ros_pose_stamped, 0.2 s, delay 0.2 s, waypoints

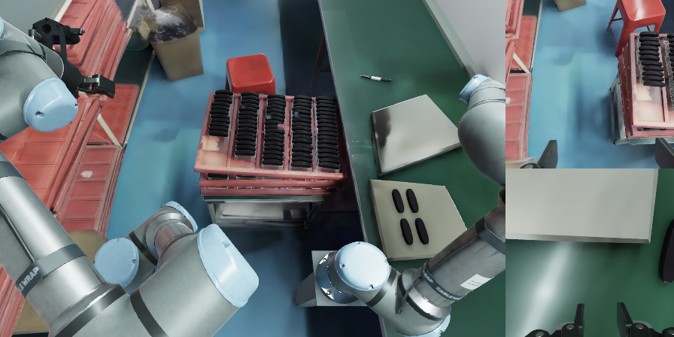R 410 -824 89, 0 1 -100, 41 -91 -1, 33. L 373 363 404, 45 -1 -89, -1 -100 1, 88. Camera -130 -41 936, 48 1 -88, 1 -100 -1
right_pose: {position: {x: 0.4098, y: -0.8242, z: 0.0888}, orientation: {x: -0.977, y: -0.212, z: 0.001, w: 0.003}}
right_gripper: {position: 0.0329}
left_pose: {position: {x: 0.3727, y: 0.3632, z: 0.4035}, orientation: {x: 0.973, y: -0.002, z: 0.231, w: 0.006}}
left_gripper: {position: 0.0876}

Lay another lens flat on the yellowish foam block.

right_pose: {position: {x: 0.4834, y: -0.9380, z: 0.0728}, orientation: {x: -0.955, y: -0.298, z: 0.002, w: 0.003}}
right_gripper: {position: 0.0335}
